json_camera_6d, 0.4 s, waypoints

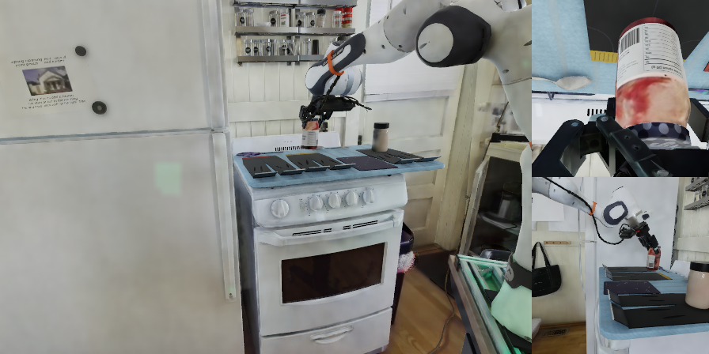R 190 -216 1156, -18 63 75, -94 11 -31, 66. Camera 311, -4 -96 -28
{"arm": {"position": [0.190, -0.216, 1.156], "rotation": [0.277, 0.767, -0.579, -0.945, 0.107, -0.310], "gripper": 0.066}}

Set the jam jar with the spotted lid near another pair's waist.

{"arm": {"position": [0.042, -0.201, 1.144], "rotation": [0.362, 0.744, -0.562, -0.910, 0.151, -0.387], "gripper": 0.025}}
